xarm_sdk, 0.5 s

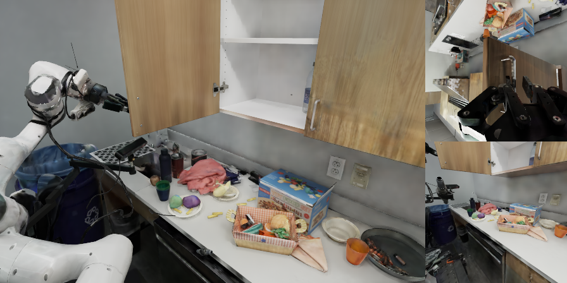R 291 340 585, 67 -60 -43, 67 74 0, 26. Camera -94 -522 834, 62 68 -39, 74 -68 0
arm.set_servo_cartesian([290.6, 340.2, 585.2, -179.6, 64.5, 138.5])
arm.set_gripper_position(252)

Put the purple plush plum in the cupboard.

arm.set_servo_cartesian([291.0, 338.7, 586.0, -179.7, 65.3, 138.3])
arm.set_gripper_position(253)
